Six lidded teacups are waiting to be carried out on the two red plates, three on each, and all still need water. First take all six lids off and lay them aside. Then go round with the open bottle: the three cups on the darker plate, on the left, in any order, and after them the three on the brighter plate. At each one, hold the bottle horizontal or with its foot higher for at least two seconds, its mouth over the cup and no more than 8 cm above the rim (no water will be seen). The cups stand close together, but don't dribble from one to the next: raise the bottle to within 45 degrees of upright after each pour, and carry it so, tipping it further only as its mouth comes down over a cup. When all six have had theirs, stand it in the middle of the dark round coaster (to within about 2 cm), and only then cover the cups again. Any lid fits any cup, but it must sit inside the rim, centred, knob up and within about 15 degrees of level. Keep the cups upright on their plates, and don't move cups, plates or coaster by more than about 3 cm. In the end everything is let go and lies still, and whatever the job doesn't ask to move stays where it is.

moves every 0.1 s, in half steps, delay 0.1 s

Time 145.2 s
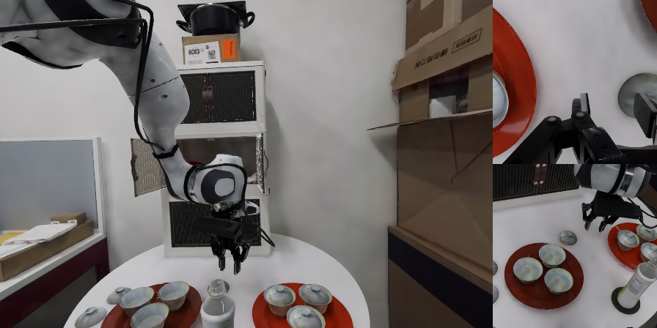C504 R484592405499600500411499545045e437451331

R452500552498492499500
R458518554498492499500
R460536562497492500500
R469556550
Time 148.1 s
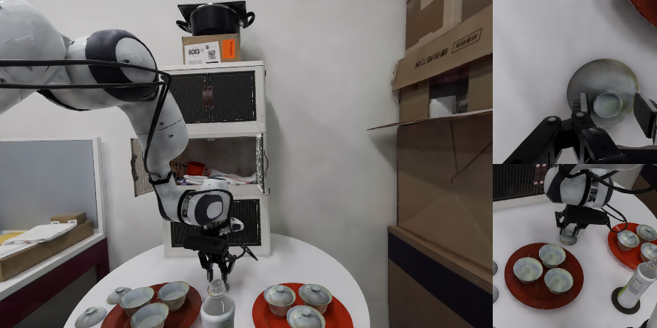C504 R472611421499600500407500537045e436466344

R501496496
R498496496
R498496496
R497498498
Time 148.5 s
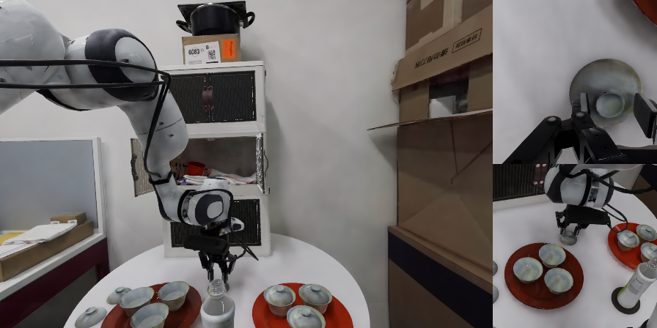C504 R472611421500600500407500537045e436466344

hold
hold
hold
hold
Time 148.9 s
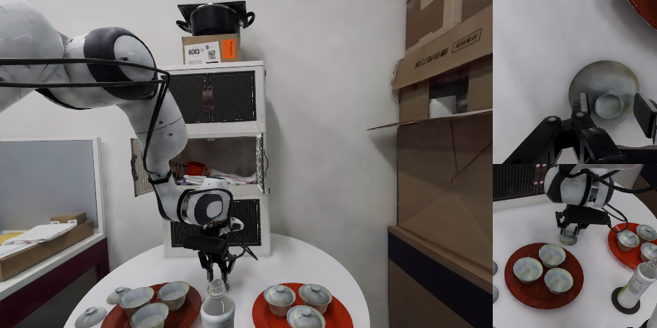C504 R472610421500600499407500537045e436465344

hold
R500500500500498500460
R500500500500498500460
R500500500500498500460
R500500500500498500467
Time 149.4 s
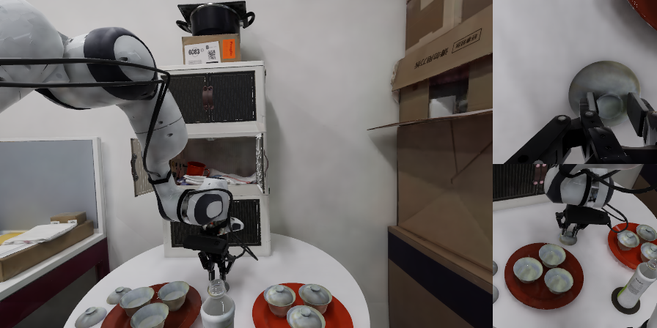C504 R472610421500600499407500537030e436465344

R500500500500498500474
R500500500500498500474
R500478500500498500475
R500456500
R496414495
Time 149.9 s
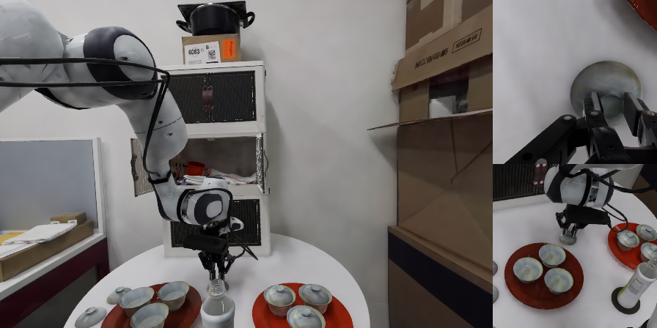C504 R472610421500600500407500536026e436464343

R493380487
R467374452
R444382422
R427420401
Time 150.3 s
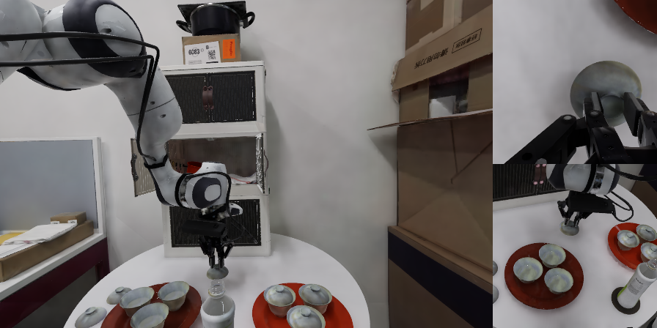C504 R471596421501600502407500536026e433456338

R424454393
R427476395
R432488405
R436492413
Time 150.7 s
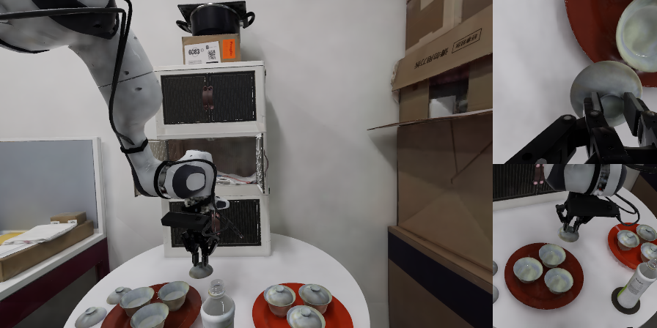C504 R460589407499600499406499534026e427445328

R438490417
R440488421
R440486421
R440486424
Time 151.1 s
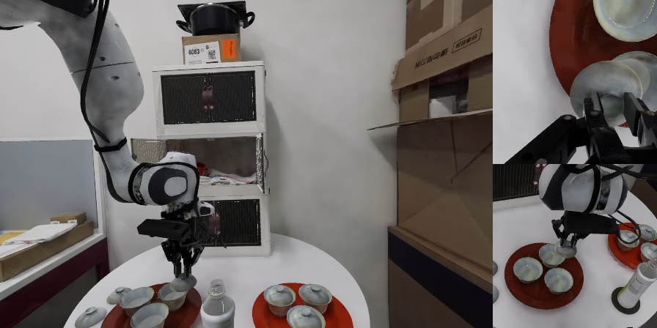C504 R451589394498600499406499534026e423439322

R441486426
R446488433
R453490443
R460490457
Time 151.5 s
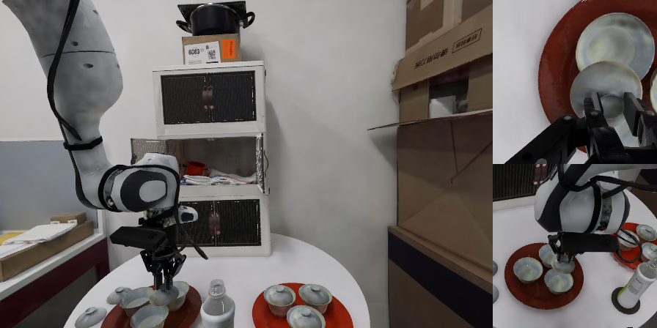C504 R442590383499600498406499535026e420435315

R472490474
R481498488
R488506499
R492510504
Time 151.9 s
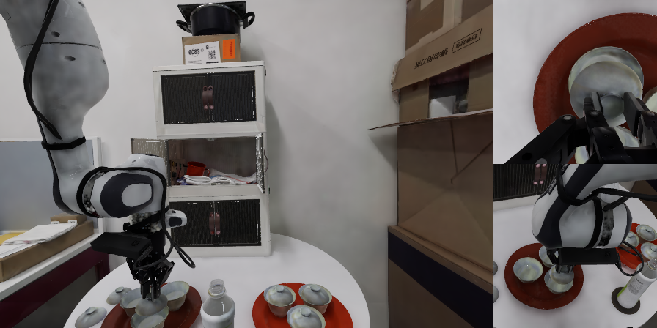C504 R437590376499600498406499535026e418434312

R494514508
R494516511
R495514514
R496518515
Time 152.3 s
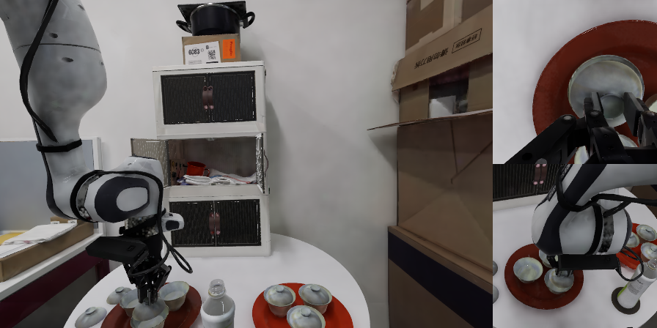C504 R437592374499600499406500535026e418434312

R497520518
R498518519
R498514519
R498510519
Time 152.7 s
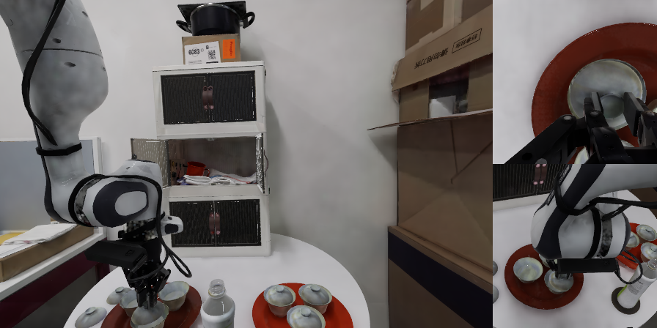C504 R436593374500600499406500535026e419434314

R498506522
R498504522
R498504522
R500504520
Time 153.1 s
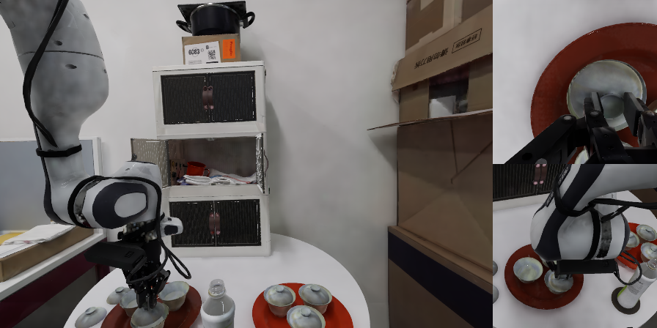C504 R436594374500600499406500535026e419435315

R503504515
R505504509
R506502505
R504502501
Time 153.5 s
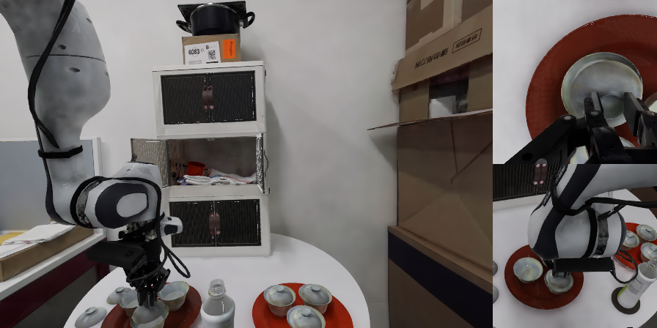C504 R436594376500600500407500536026e419435316

hold
hold
hold
hold
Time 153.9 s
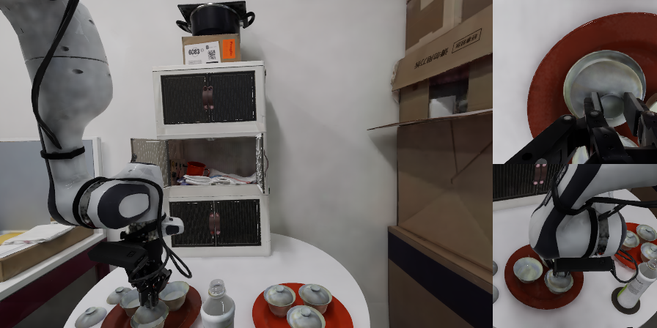C504 R436595376500600500407500536026e419436316

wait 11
R501504496
R502510494
R502510494
R504514495
R504520498
R503524500
R503526500
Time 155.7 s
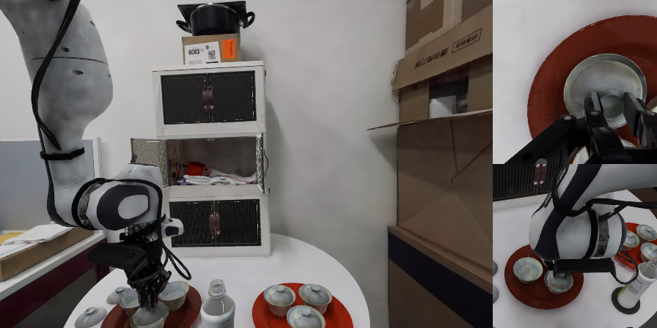C504 R436596376500600499407500536026e420436317

R502522501
R503516502
R502512504
R504508505
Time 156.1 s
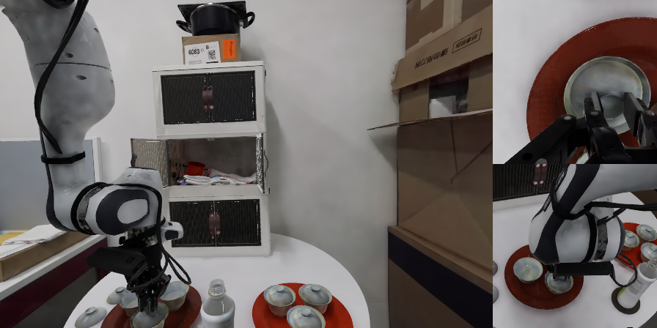C504 R436598375500600499407500536026e420437318

R504508505
R502508504
R502508504
R502508504
R502506504
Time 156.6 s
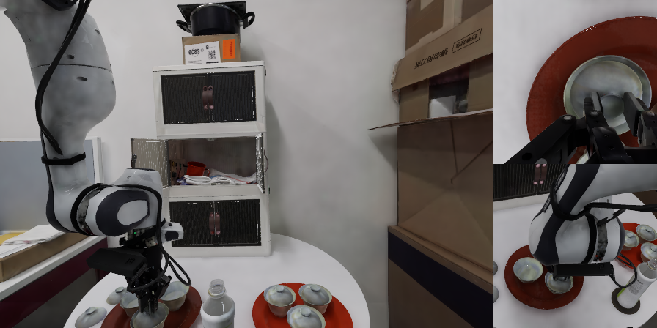C504 R436598375500600500407500536026e420437319

R502504501
hold
hold
hold
R501504498500500500520
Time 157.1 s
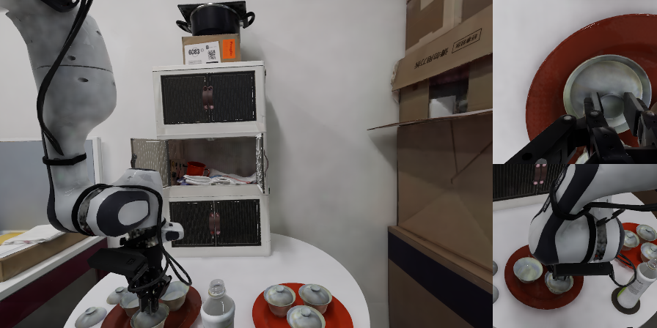C504 R436598376500600500407500536026e420438319

R501502498500500500520
R501502498500500500520
R502500501500500500512
R499472504
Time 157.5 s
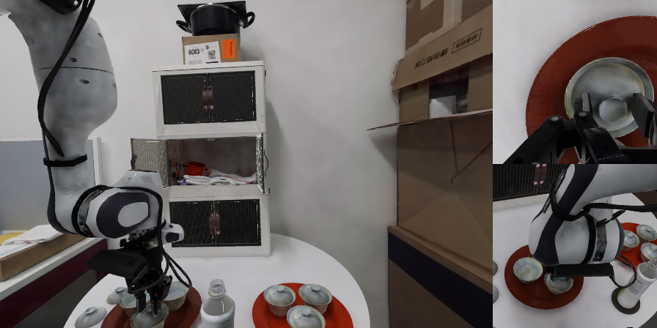C504 R436599375500600499407500536042e421438320

R497446508
R473438525504506498500
R449438536504510498500
R429442546504516498500
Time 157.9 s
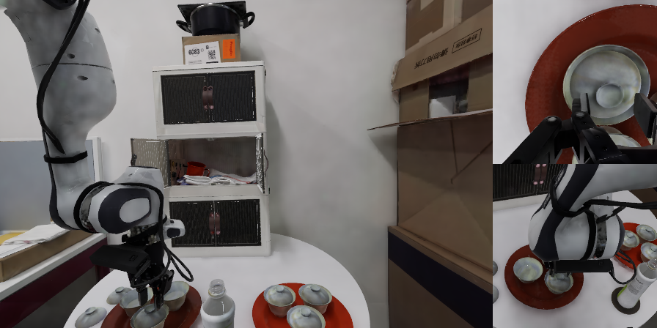C504 R436596379501600502407500536045e420437318

R438458531501514498500
R437470532501514498500
R439480536501516496500
R432484546502518494500
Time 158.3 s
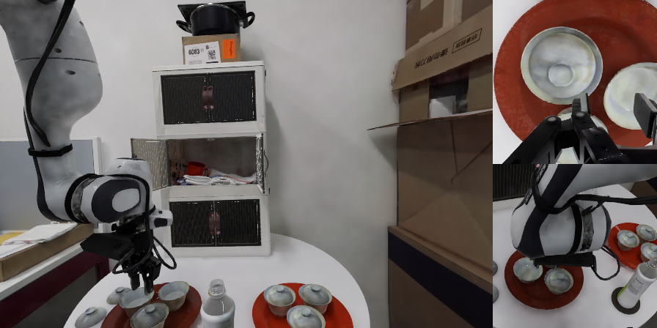C504 R427591386501600506409499542045e415436317

R445488538502516494500
R444492543502516494500
R445496548502518494500
R439498556505520494500
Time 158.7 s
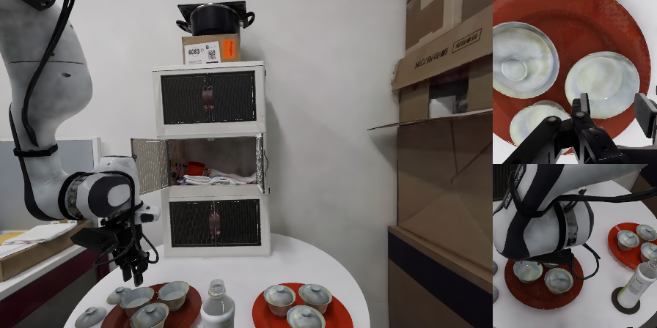C504 R418590393503600508412499548045e411436318

R450500545502516494500
R448500548503516492500
R445500551505518491500
R439500559505520491500
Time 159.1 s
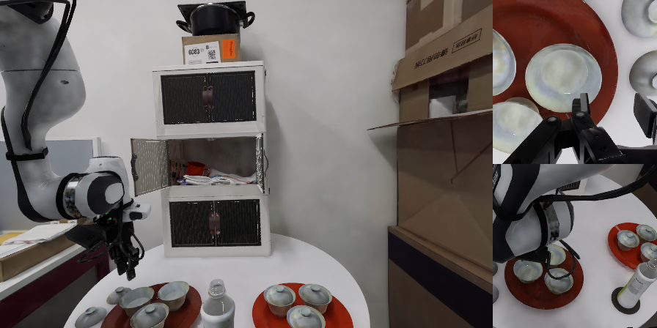C504 R409590401505599511416498554045e406438322

R449500546503516492500
R452516546503516492500
R455530546502516491500
R450542552503518490500
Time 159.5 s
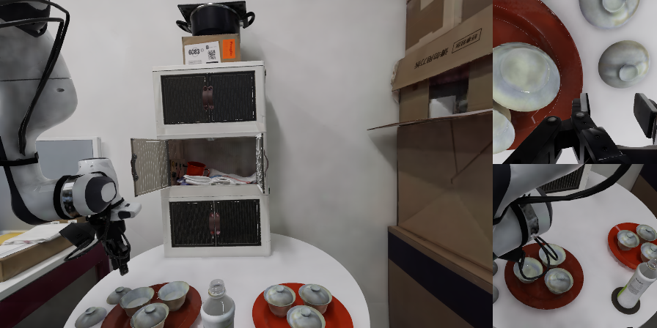C504 R400591408508599514420498560045e400441326

R463534542502514491500
R475546529503510492500
R491550518502506494500
R500552513502506494500
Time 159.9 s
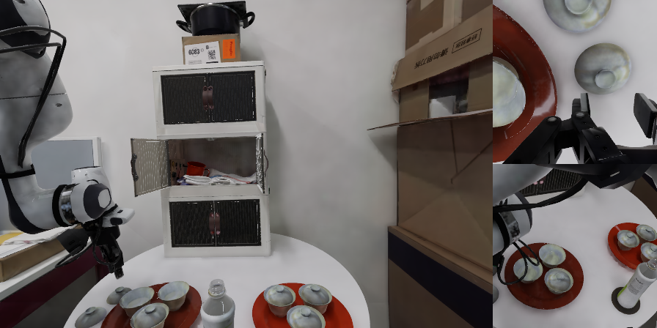C504 R394597413510598514423499564045e394447332

R500548510502504494500
R497540510501504496500
R495528509
R495520509
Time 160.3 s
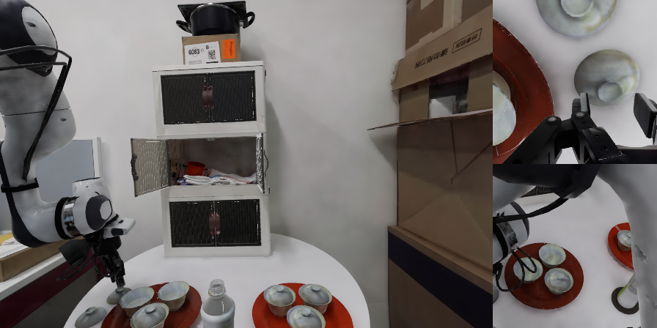C504 R394605414511598514423500564045e392452337

R495514506
R494514505
R493514502
R493514502
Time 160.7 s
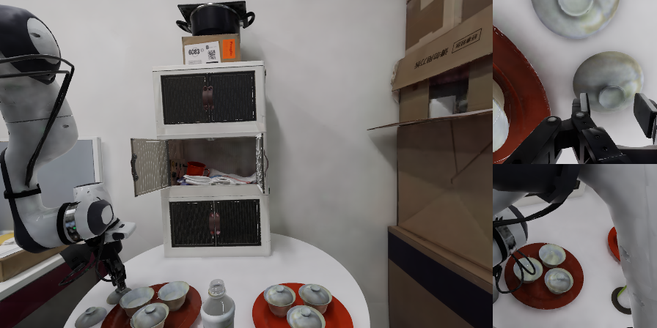C504 R394608415512598514423500564045e391455339

R493510502
R492504501
R492500501
R492496501
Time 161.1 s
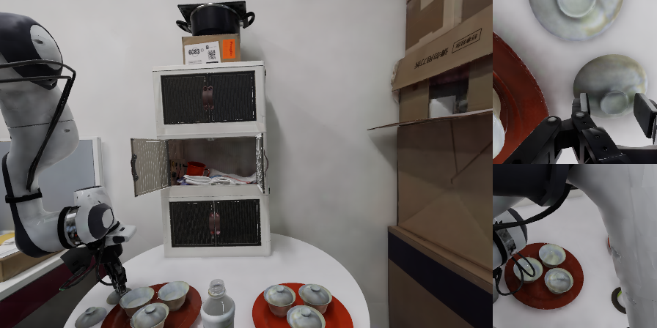C504 R395611415512598514423501564045e391457341

R492494501
R493494499
R493494499
R494494498
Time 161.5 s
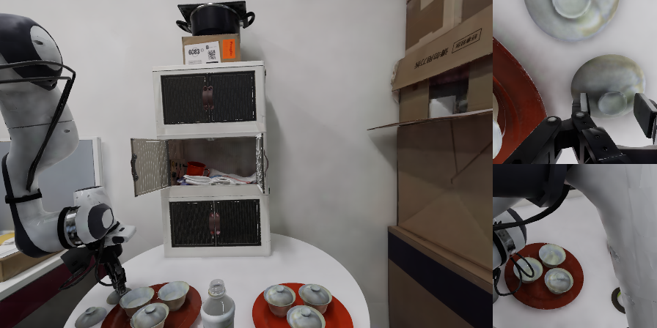C504 R394611415512598514424500565045e390457341

R500494497
R504494498
R507494498
R507494498
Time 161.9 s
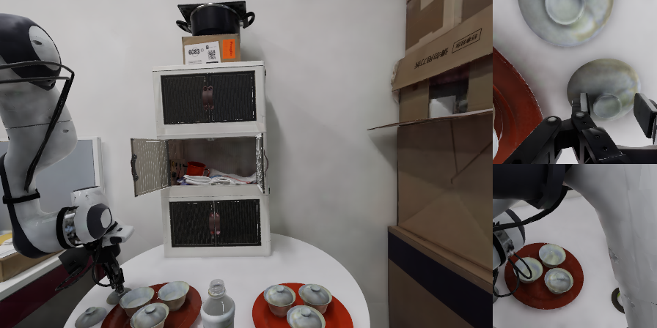C504 R393611415512598514424500565045e390457341

R504496498
R500496497
R498496496
R498496496
R501498496
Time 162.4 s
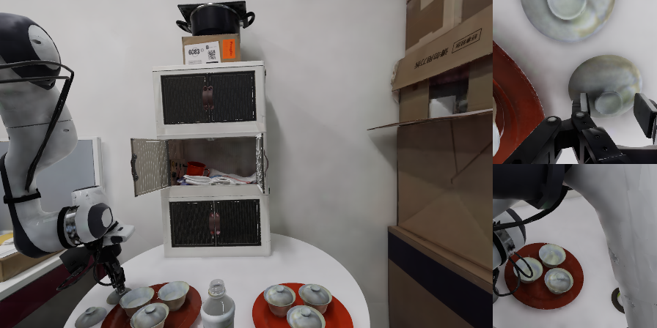C504 R393610416513598515424500565045e390457341

R502498494
R502500494
R502500494
R501500496
hold
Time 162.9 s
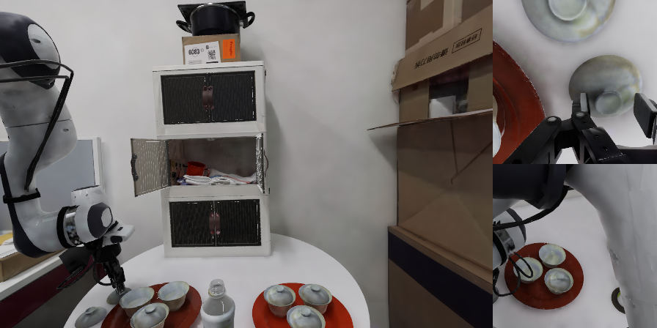C504 R393610415513598514424500565045e390456340

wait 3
R500478500
R500454500
R500412500
R500378497
R499376494
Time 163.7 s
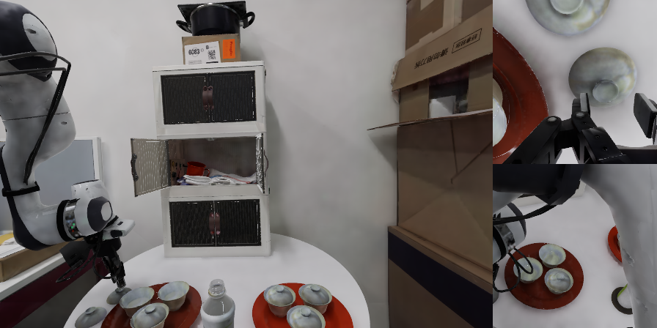C504 R394604416513598514425500566045e391452337

R500386490
R500428487
R501464488
R502490491
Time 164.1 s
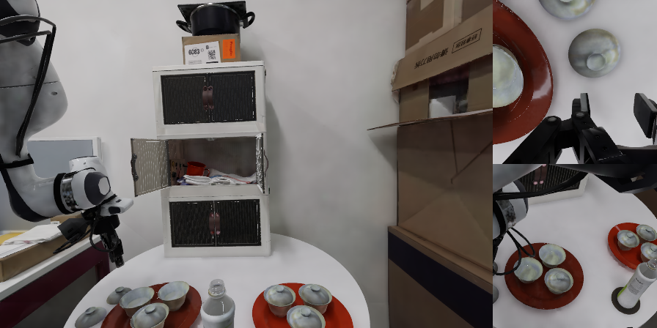C504 R393588416513598514425500567045e394443327

R501504496
R502506501
R499502504
R501502506
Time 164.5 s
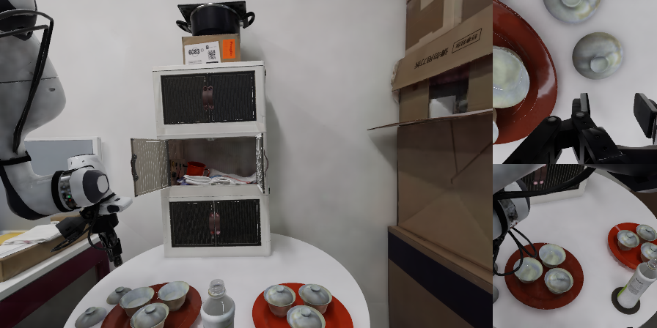C504 R393587414513598514425500566045e395442326

R501502506
R501502506
R501502506
R499502507
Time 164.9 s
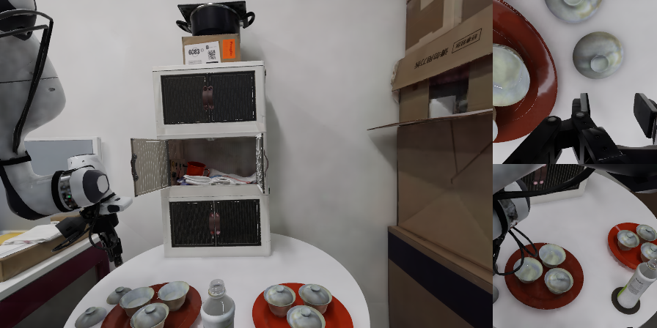C504 R394587414513598514424501565045e395442326

R499502507
R499502507
R498502506
R499502504
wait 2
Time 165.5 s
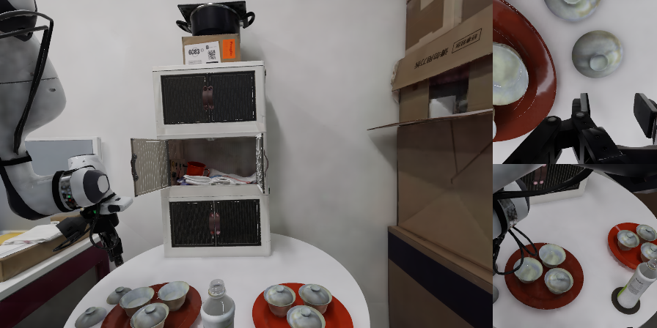C504 R394587415513598514424501565045e394442326

hold
R500516500
R498532499
R498560499
R496576502
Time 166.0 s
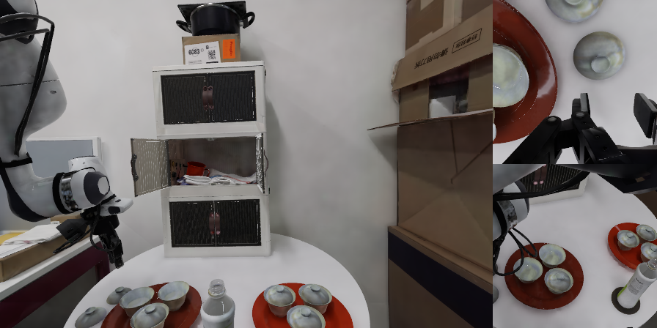C504 R394589415514598513424502565045e394443328

R495580504
R494574505
R491562508505504504500
R491550508505504504500
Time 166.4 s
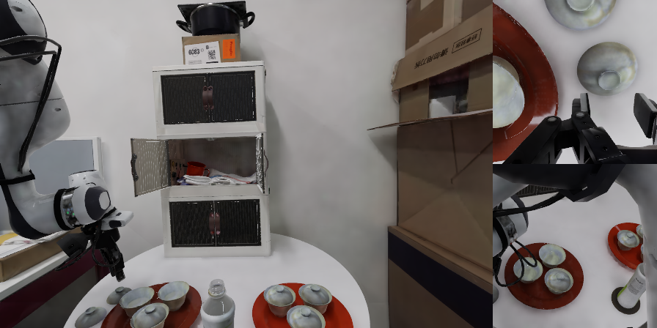C504 R394600414515598513423503564045e391449333

R491538508504506505500
R491530505504506505500
R491524505504506505500
R491522505504506505500
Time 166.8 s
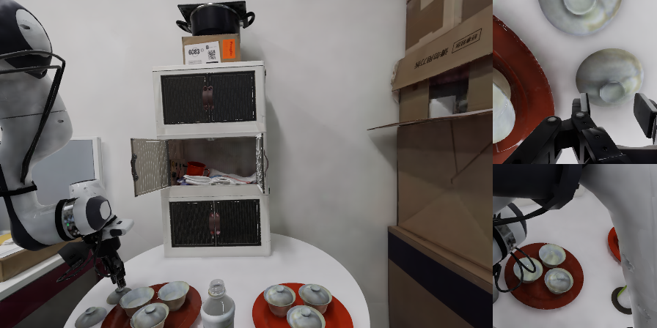C504 R395606414515598514423503563045e389453337

R492522504504506505500
R490522503504506505500
R490520503502506507500
R490516503502508507500
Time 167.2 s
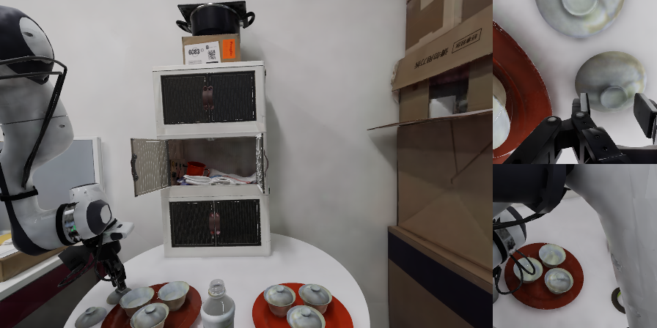C504 R395609415515598514422503563045e388455339

R490510503502508507500
R492504504504506505500
R492502501504506505500
R492502501504506505500
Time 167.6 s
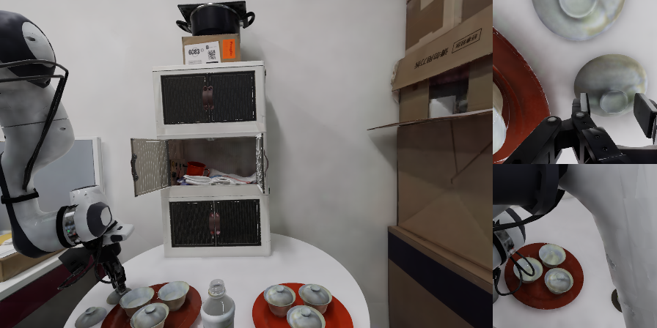C504 R394610415515598514423503563045e388456340

R494502498504506505500
R497502498502504504500
R498502496
R499500494
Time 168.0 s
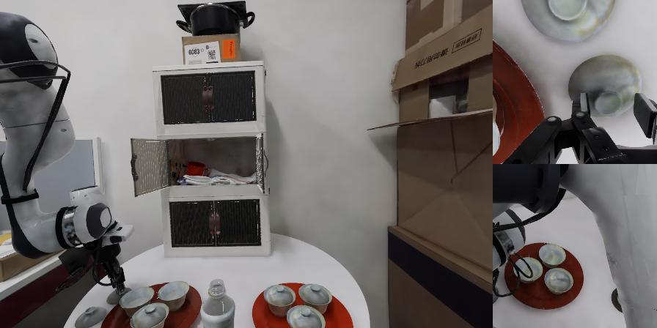C504 R393610416513598515424500565045e389457340

R499498494
R499498494
R501498496
R500498497
hold
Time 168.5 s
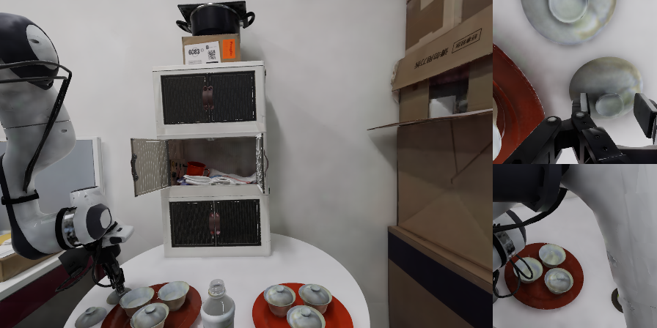C504 R393610415513598515424500565045e389457340

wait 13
R501500498498500499460
R501500498498500499460
R501500498498500499460
R503500500498500499467
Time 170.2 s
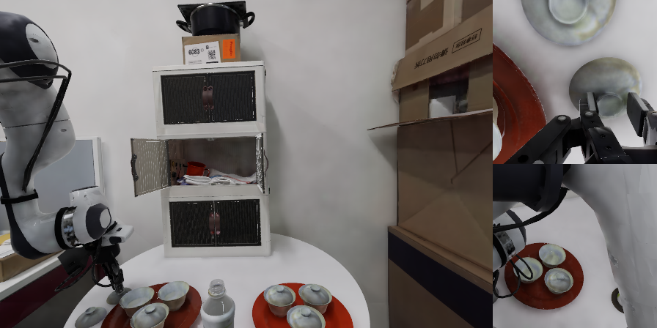C504 R393610415513598515424500565029e389456340

R503500500498500499475
R503498500498500499475
R503474500498500499475
R503448500
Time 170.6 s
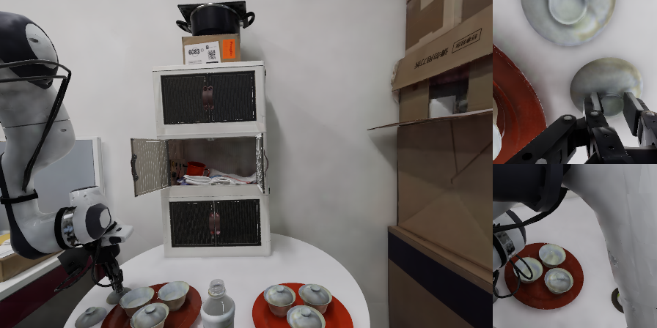C504 R393610415513598515424500565026e389456340

R512404497
R519368492500496500490
R545378481500490500490
R568402471497484500490
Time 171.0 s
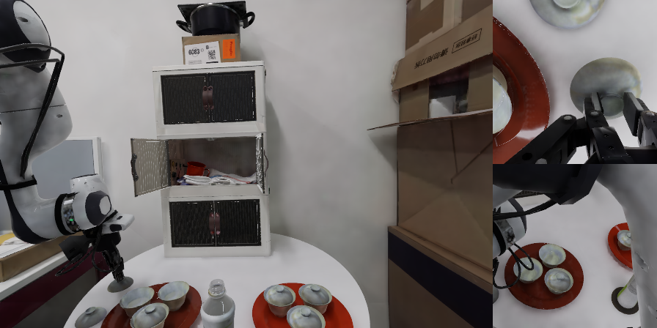C504 R394599416513598516425500566026e391450334

R585430462498480499490
R572460469498484499490
R578478472498482499490
R580488476498480499490
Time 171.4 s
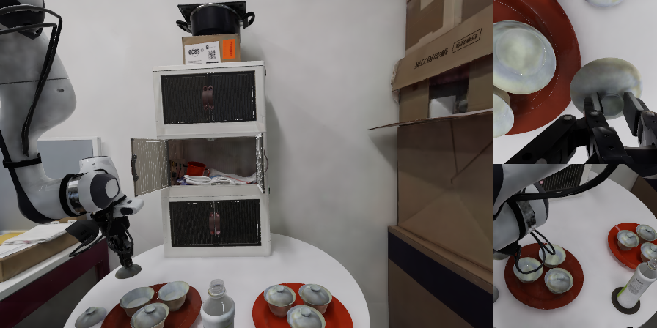C504 R404588412512598515421500561026e399441326

R588494477501476498490
R572494485503480500490
R573494488504480501490
R574492486504478501490
